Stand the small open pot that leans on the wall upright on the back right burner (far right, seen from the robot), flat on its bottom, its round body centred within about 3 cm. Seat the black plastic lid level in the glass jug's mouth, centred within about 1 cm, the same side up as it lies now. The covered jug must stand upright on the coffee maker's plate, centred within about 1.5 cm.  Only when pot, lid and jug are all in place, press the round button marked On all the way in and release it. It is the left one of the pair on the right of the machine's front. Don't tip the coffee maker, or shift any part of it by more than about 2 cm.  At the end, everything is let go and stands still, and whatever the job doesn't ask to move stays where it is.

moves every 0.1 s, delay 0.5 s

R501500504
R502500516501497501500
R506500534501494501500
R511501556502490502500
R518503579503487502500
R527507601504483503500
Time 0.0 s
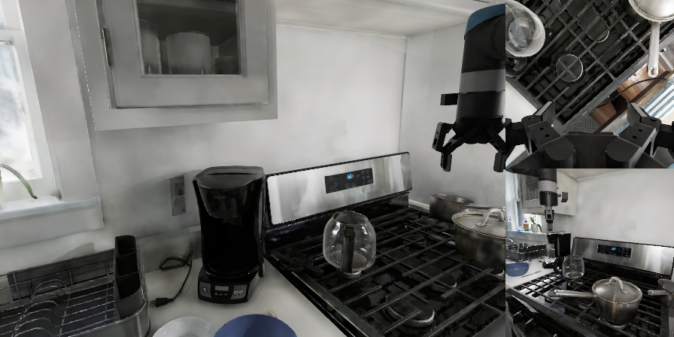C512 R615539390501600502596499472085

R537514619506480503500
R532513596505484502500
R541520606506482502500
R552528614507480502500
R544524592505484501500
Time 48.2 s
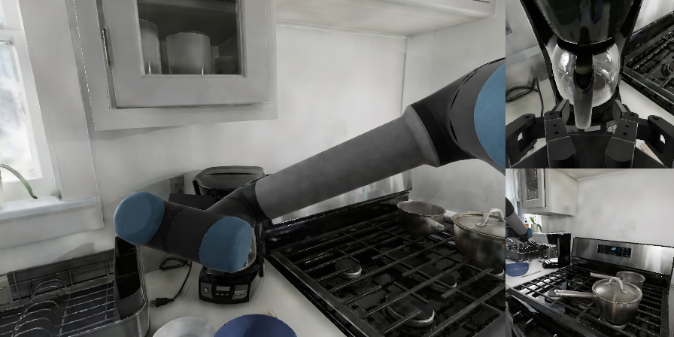C512 R474581402523559578596500472052

R502498493
R502498493
R502498493
R502498493
R502498494
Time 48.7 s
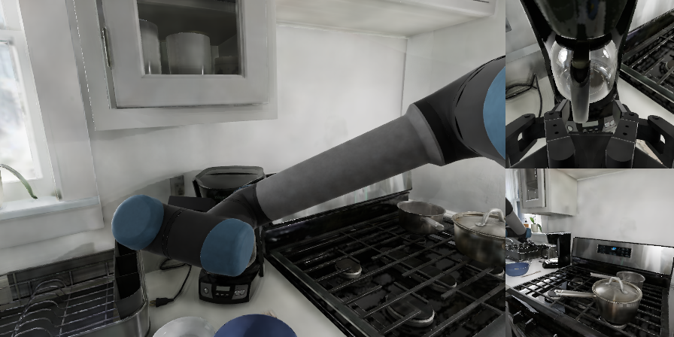C512 R474581400523559578596500472052

R502498494
R502498494
R502498494
R502498494
R502498494
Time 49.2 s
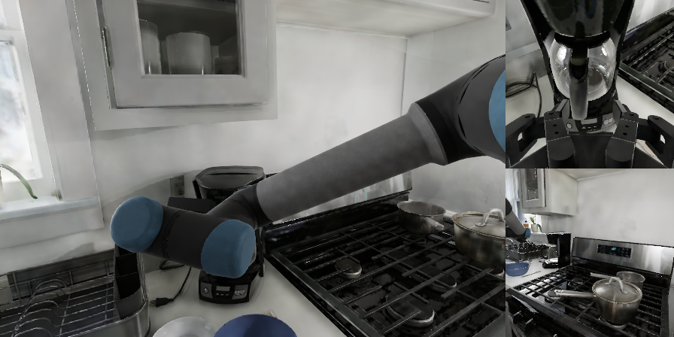C512 R475581398523559578596500472052

R501498495500499500460
R501498496500499500460
R501498496500500500460
R501497497
R501497497500500500460
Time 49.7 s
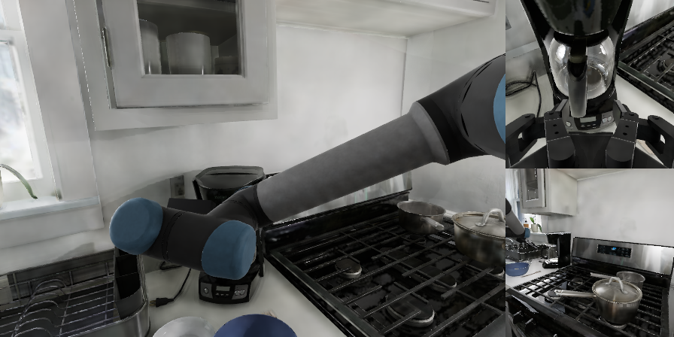C512 R475582397523559578596500472052

R501497498500500500474
R500497499500500500488
R500498499500500500488
R500500500500500500494
hold
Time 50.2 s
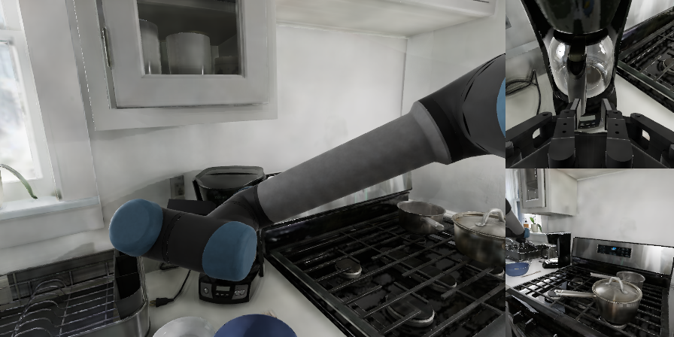C512 R475582397523559578596500472012

hold
hold
R501504501498499500499
R503514503495497499499
R507527505491494499499
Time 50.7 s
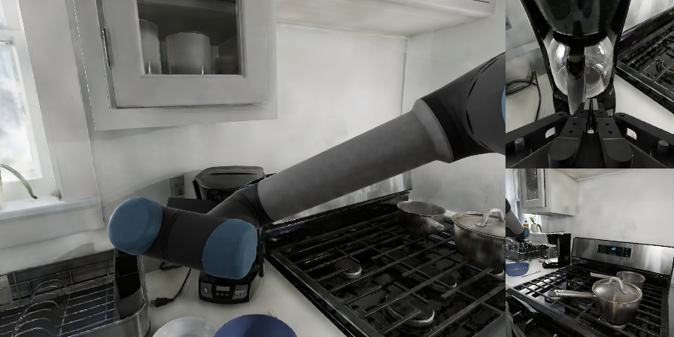C512 R475581396522559578596500472001

R511541508487489498499
R515553510483485499499
R517561510481480499499
R519563509480475500499
R519561507482472501499
R518554504484470502499
R517545502487471503499
R515534500491474503499
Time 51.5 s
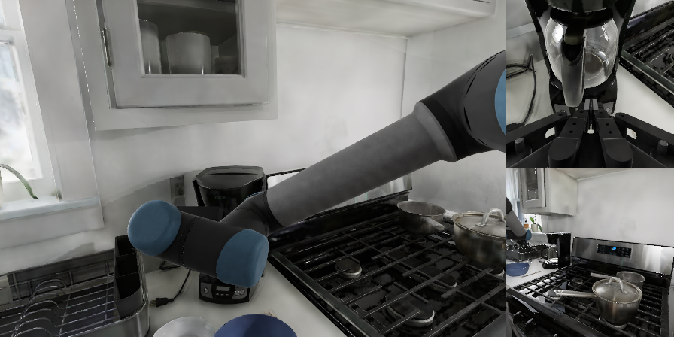C512 R477590397517566573598497480001

R511524499494480503499
R508514499497487502499
R505508500498492501499
R503504500499496501499
R501502501
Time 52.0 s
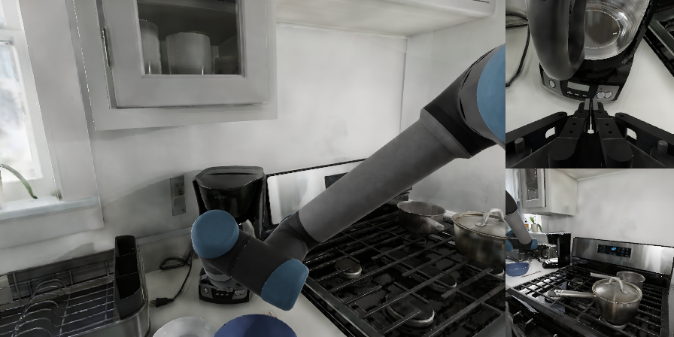C512 R483608399495579561599497511001

hold
hold
hold
hold
hold
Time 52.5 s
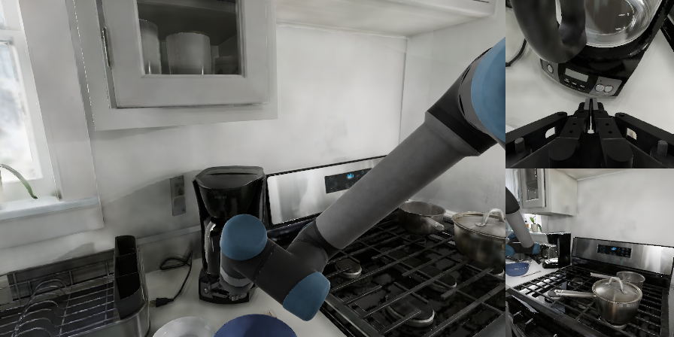C512 R485612399487581557597500522001

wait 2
R500503502
R500505504
R500507505500499500499
R500508506
R500509506
R500509506500498499499
R500509505
R500508504
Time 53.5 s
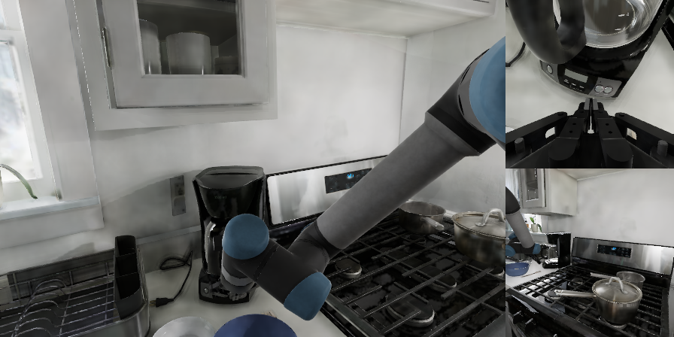C512 R485612399486581557597500523001

R500508504
R499507504
R499507504500499500499
R499506504
R499506504
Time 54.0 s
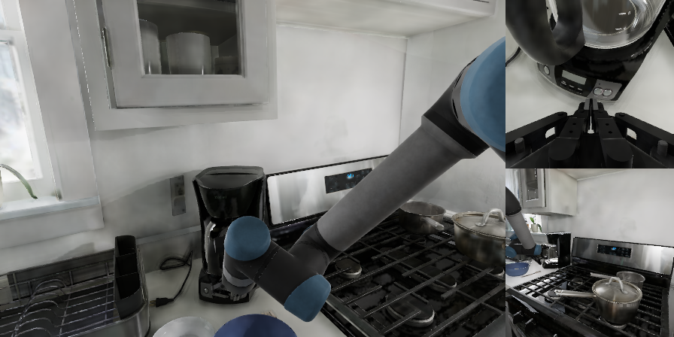C512 R485614401486581557597500524001

R499505503
R499505503
R499504503
R499503503
R499503503
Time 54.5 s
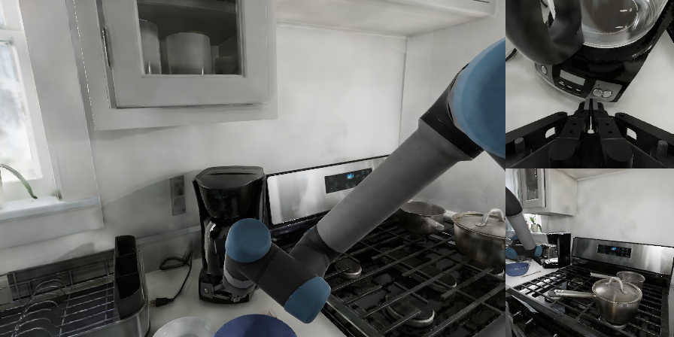C512 R485615402485581557597500525001

R499502503
R499502503
R499502503
R499502503
R499501503
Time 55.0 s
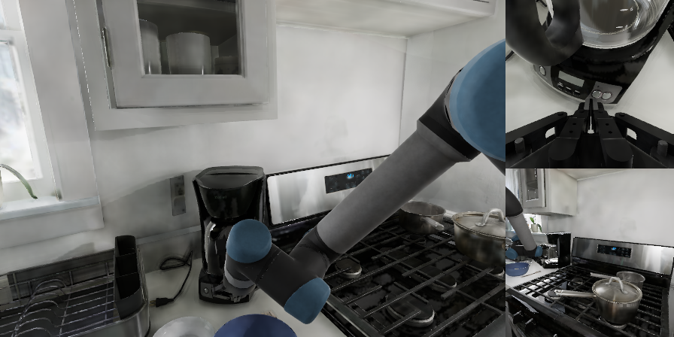C512 R486616403485581557597500525001

R499501503
R499501503
R499501502
R499502501
R499502501
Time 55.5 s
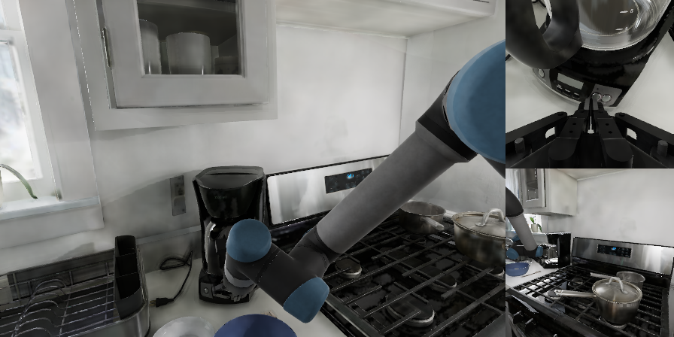C512 R485616404485581557597500525001

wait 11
R499502501
R499502502
R499502503
R500502502
R500502502
R500502502
R500502502
R500502502
R500502502
R500502502
R500502502
R500502502
R501502502
R501502502
R501502502
R501502502
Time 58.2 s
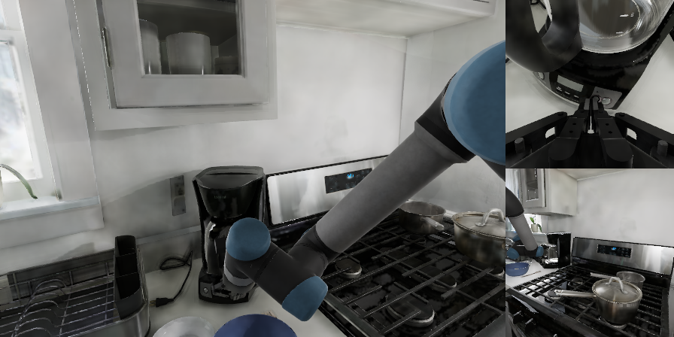C512 R485616405485581557597500526001

R501497498
R502493494
R503489490
R504485486
R504483484
R504482482
R503485485
R503484486500499500540
R502483487500499500540
R503480487500500500540
R503479486500500500540
R503478486500500500540
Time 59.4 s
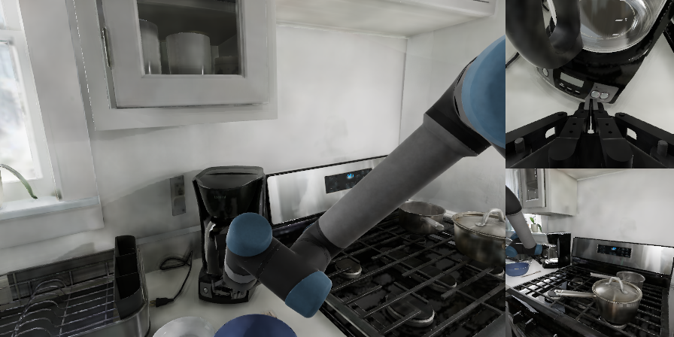C512 R486612401485581557597500526001

R503477486500500500540
R503480488500500500540
R503481487500500500540
R503481487500500500537
R503480486500500500525
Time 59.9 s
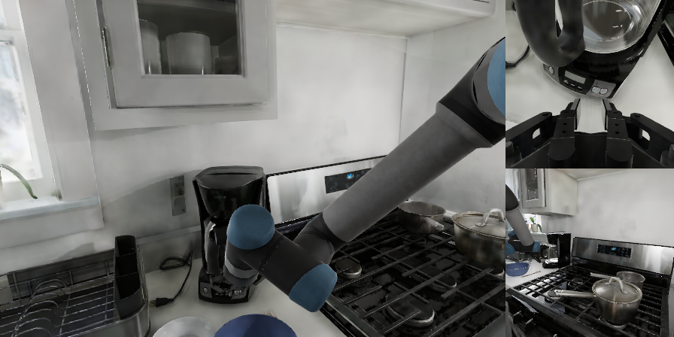C512 R487606398485581557597500526041

R503479486500500500510
R503478485
R503478485
R503481487
R503481487
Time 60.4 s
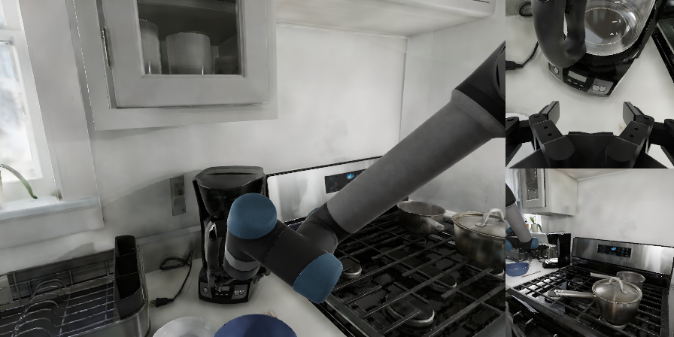C512 R487601394485581557597500526081

R503481487
R504480486
R504479485
R504479485
R504478485
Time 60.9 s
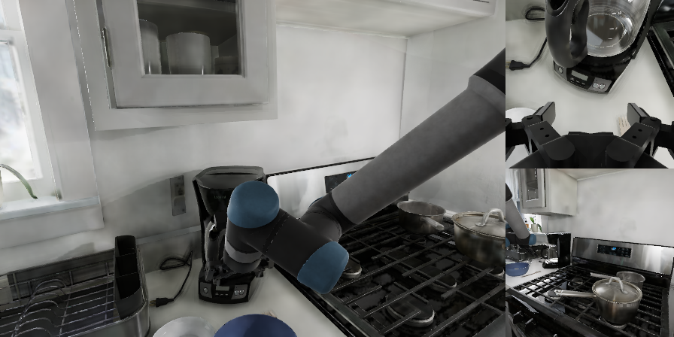C512 R488595391485581557597500526085

R503481487
R503486490
R502491493
R501495495
R501497496
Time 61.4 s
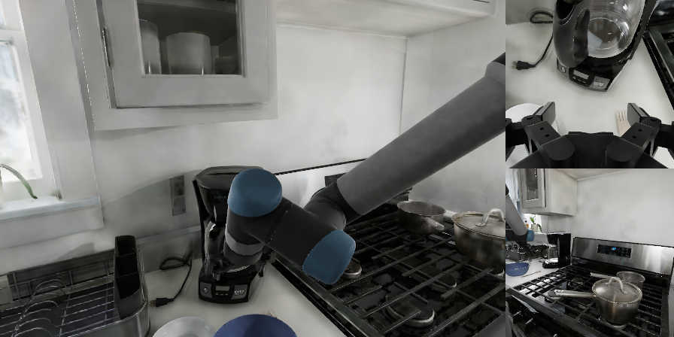C512 R489589388485581557597500526085

R501499497
R501499497
hold
hold
hold
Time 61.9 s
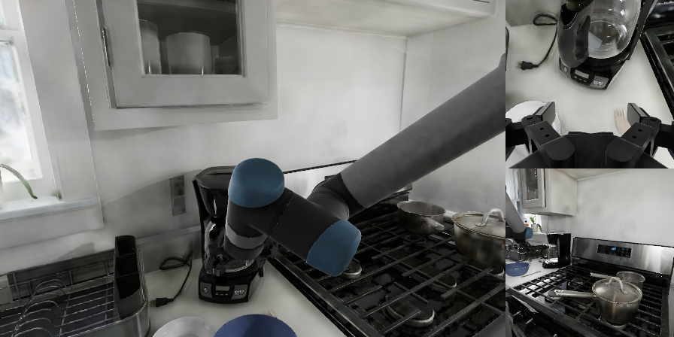C512 R489585385485581557597500526085

hold
hold
hold
hold
hold
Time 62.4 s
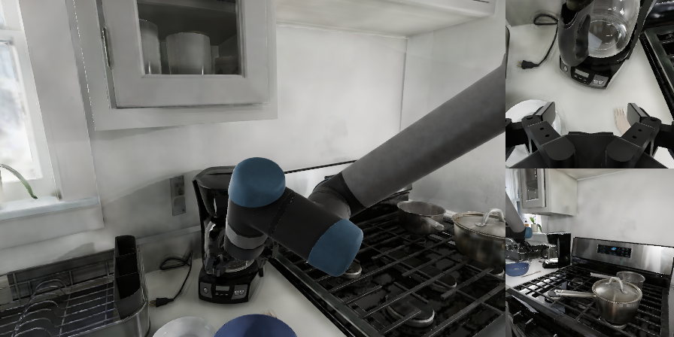C512 R489585384485581557597500526085

hold
hold
hold
hold
hold
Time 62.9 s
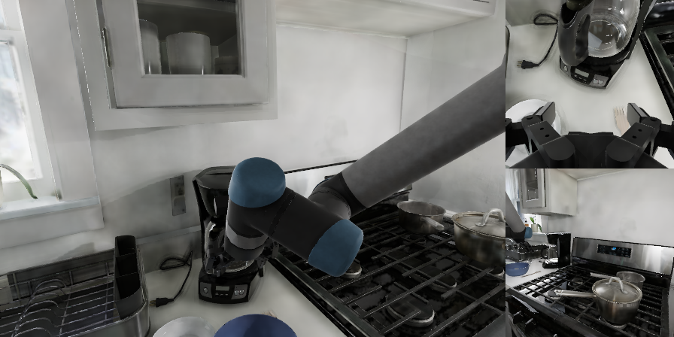C512 R489585384485581557597500526085

hold
hold
hold
hold
hold
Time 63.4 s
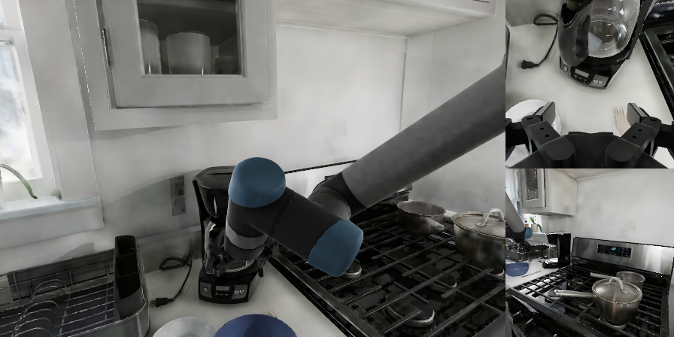C512 R489585384485581557597500526085

done
